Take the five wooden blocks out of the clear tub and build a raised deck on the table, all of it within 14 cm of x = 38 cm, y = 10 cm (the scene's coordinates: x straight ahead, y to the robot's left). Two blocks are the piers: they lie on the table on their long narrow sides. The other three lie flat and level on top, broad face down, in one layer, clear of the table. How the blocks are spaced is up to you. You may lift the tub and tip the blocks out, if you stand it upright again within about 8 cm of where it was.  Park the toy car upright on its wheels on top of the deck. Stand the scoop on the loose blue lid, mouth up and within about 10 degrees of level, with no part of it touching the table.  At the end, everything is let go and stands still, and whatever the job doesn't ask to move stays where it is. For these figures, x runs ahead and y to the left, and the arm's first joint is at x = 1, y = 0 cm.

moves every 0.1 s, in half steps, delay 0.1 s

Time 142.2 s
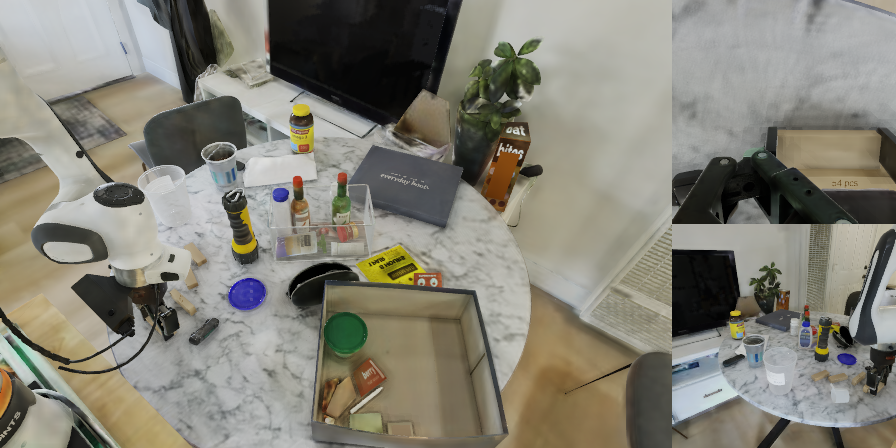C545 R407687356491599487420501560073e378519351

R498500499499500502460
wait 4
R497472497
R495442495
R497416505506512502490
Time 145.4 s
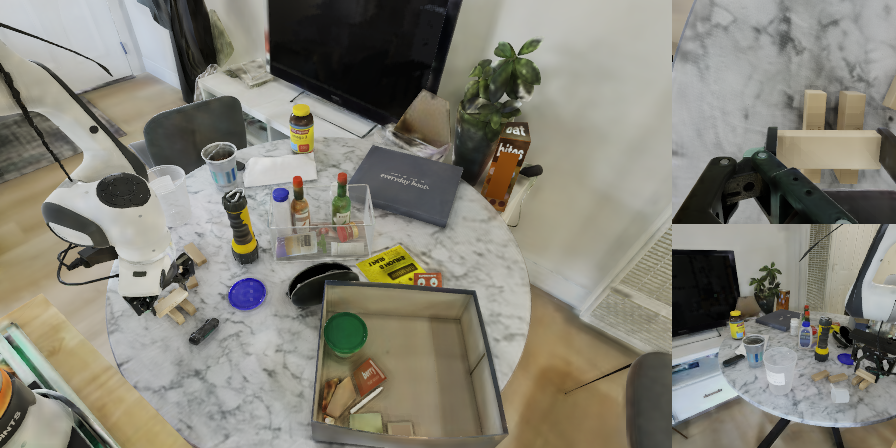C545 R411679368487599509560501580072e378513343

R498510501
R498506501
R496504501
R496502501
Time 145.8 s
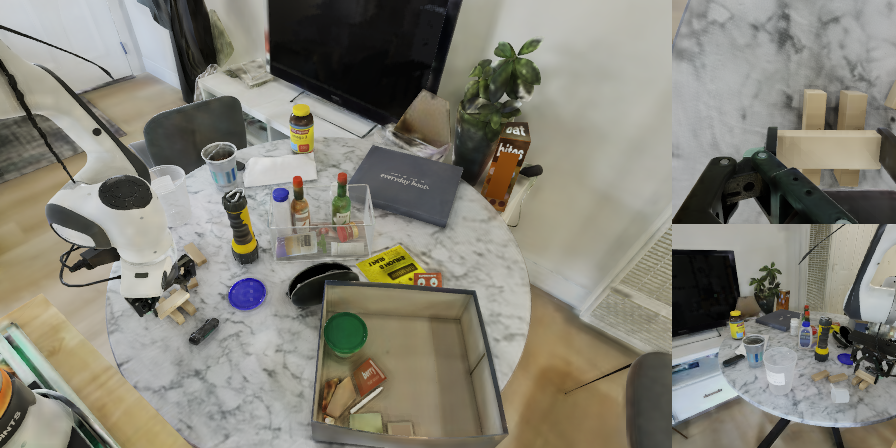C545 R411680368487599509560501580072e377514345

hold
hold
hold
R504500499
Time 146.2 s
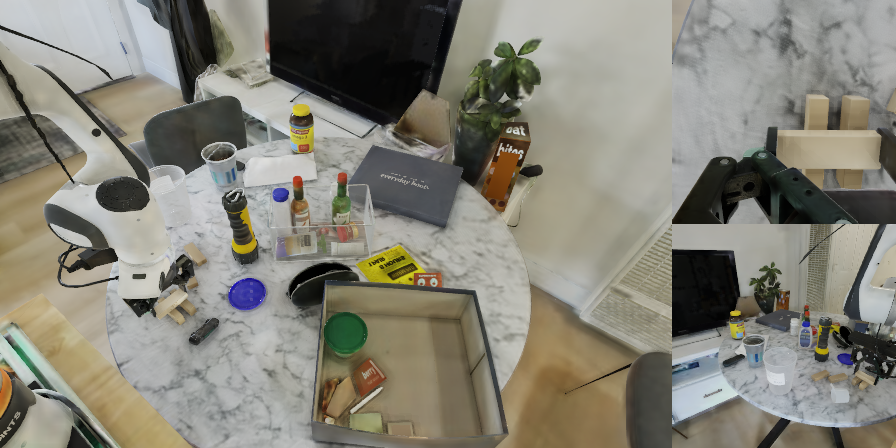C545 R410680368487599509560500580072e377514345

R504500499
R504500499
R504500499
R504500501
R504498501500500500516
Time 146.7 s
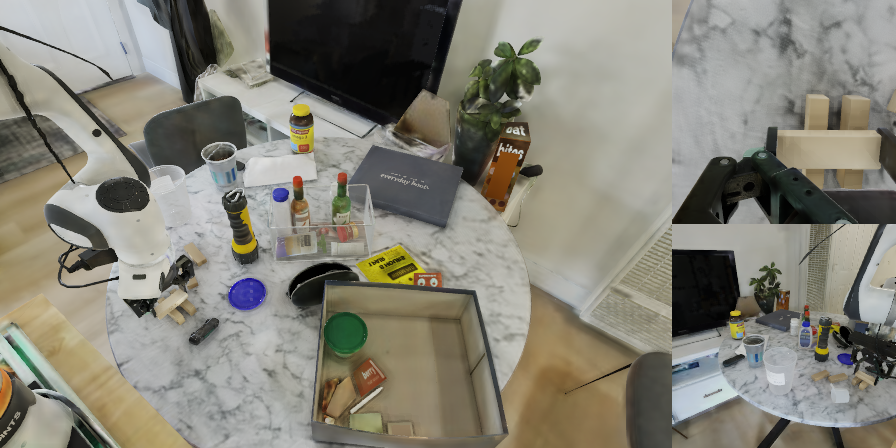C545 R410680368487599509560500580072e377515345

R502498501500500500516
R502498499500500500516
R501498498500500500509
hold
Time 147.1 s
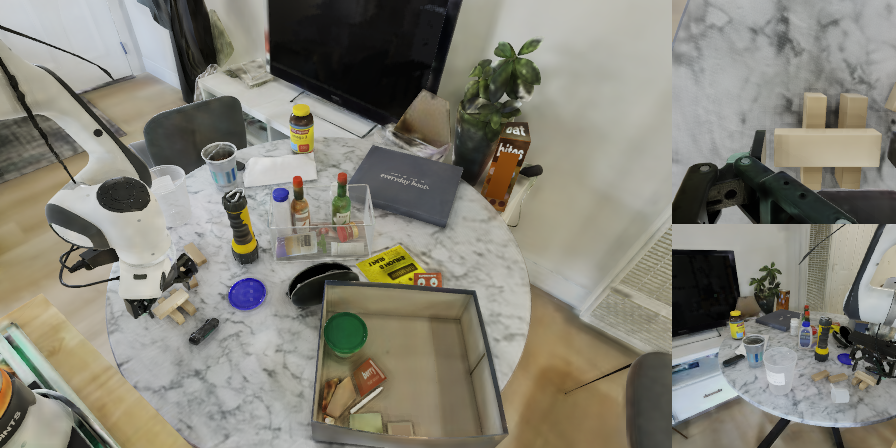C545 R410680368487599510561500580088e377514345

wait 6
R498470506500496500500
R500442515501492498500
R497438543502480494500
R492444568505472491500
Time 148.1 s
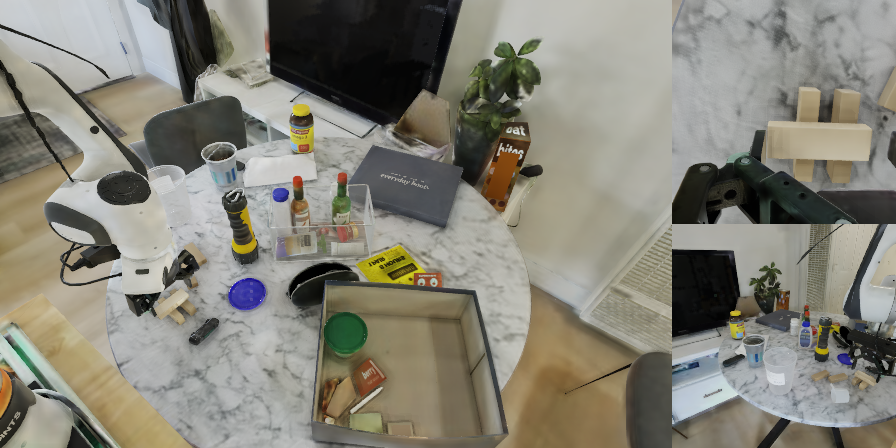C545 R412678369489599508557500582088e378513344

R487460558504476493500
R487478534504444493500
R491490512505410491500
R498496501507382489500
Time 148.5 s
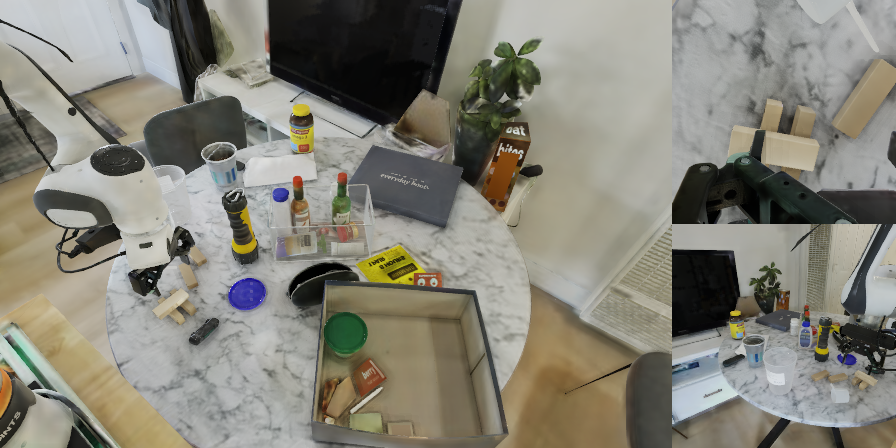C545 R411672378492599509537495593088e379509338

R499498498509368488500
R499496529506390487500
R499496558502416486500
R499496560501446490500
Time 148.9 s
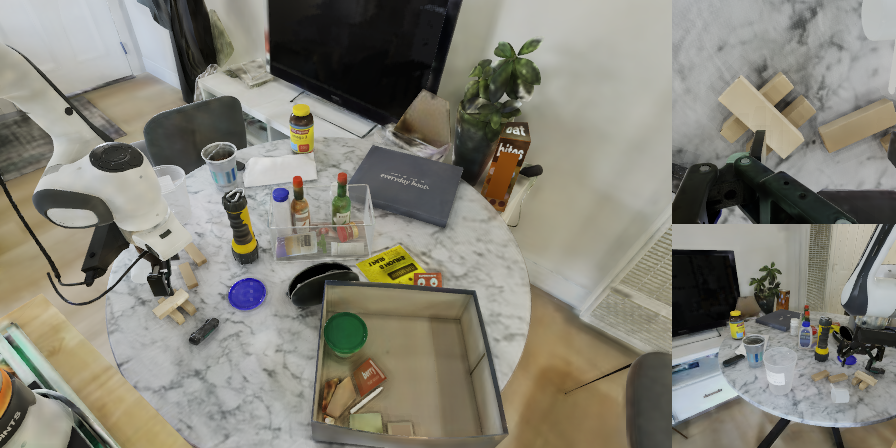C545 R412672379493599508479491597088e379509339

R499502572499456487500
R501510575496456484500
R502516561496466484500
R505526559494468484500
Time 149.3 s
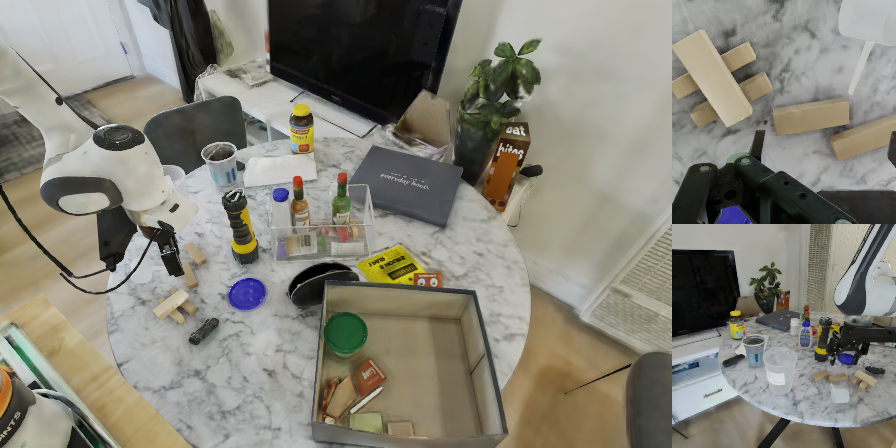C545 R411670391496599509456490589088e378510340

R508532554494470484500
R511532553491472485500
R510532546493474488500
R509530537493478488500
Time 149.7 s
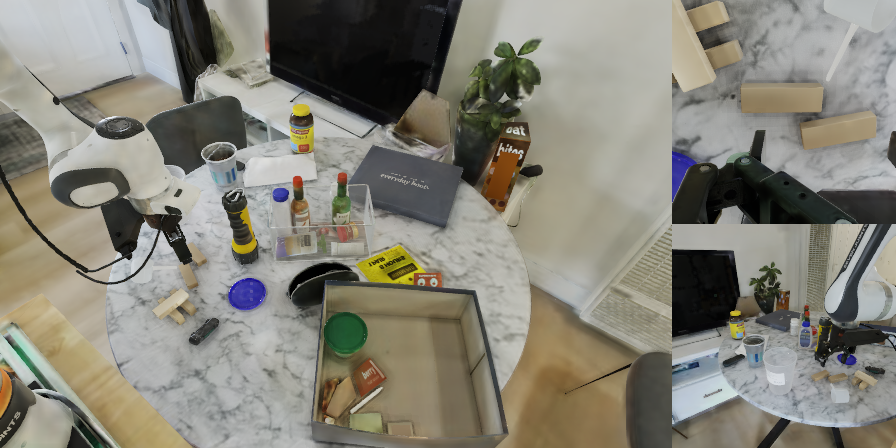C545 R411672399501600509443493582088e374514344

R506528531494482490500
R504526524494484492500
R501524519493486494500
R500524516493488494500
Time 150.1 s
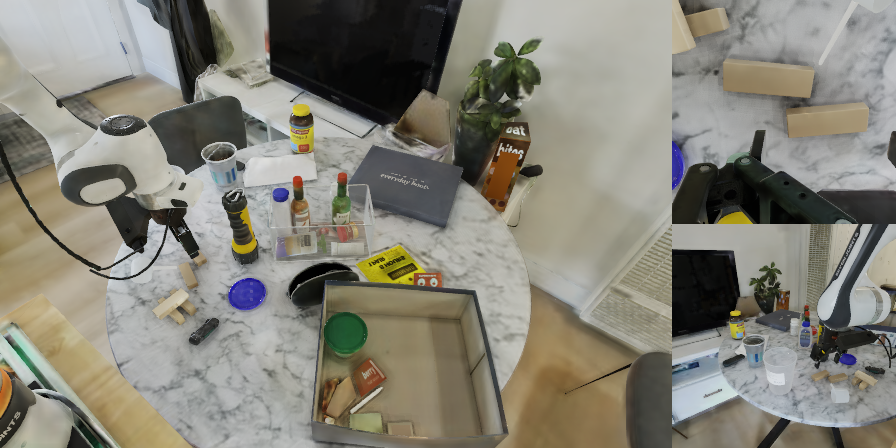C545 R412674404504600508437496578088e372518348

R498522516493488494500
R498522516493488496500
R497520512495490497500
R497518505494492498500
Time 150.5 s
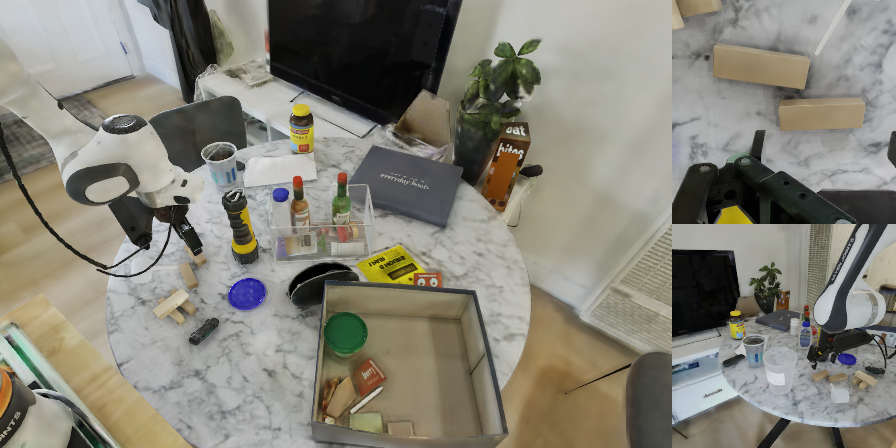C545 R413675407506600508434498575088e370520350

R496516499494494498500
R497514497494496498500
R497512497494496498500
R497512497496496499500
